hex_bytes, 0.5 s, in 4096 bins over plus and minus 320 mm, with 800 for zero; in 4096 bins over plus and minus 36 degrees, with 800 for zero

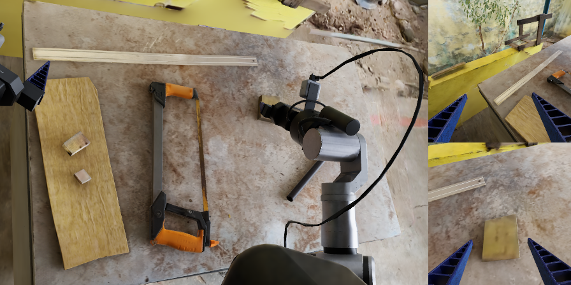R 626 815 472, 5 72 69, 100 0 -7, 88. L -9 657 379, 43 27 86, 90 1 -44, 103. Camera 861, 44 83 34, 88 -47 0

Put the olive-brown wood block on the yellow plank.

7DB7FB87A80080080024B800800800800800800000
